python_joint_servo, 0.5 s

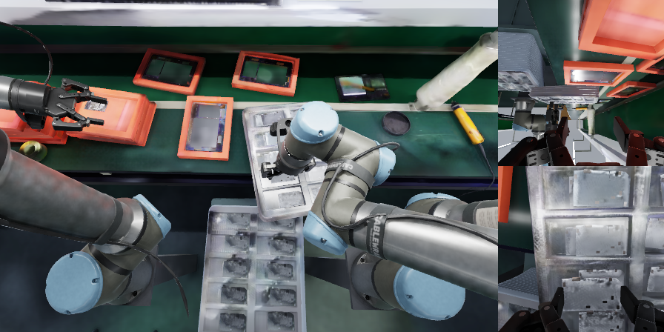R joints -28 -84 -136 -47 92 52, 281 -90 77, 1 5 -100, 17 -98 -5, 73. L joints -39 -99 -109 -116 53 -24, 416 409 198, 8 -87 -49, 100 8 1, 63. Camera 64 5 751, 34 1 -94, 1 -100 0
right.servo_j([-0.481, -1.465, -2.378, -0.814, 1.611, 0.915])
right.gripper.move(0.073)
left.servo_j([-0.676, -1.721, -1.908, -2.019, 0.929, -0.417])
left.gripper.move(0.063)

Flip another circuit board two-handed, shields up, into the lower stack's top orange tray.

right.servo_j([-0.480, -1.461, -2.372, -0.819, 1.611, 0.915])
right.gripper.move(0.067)
left.gripper.move(0.062)
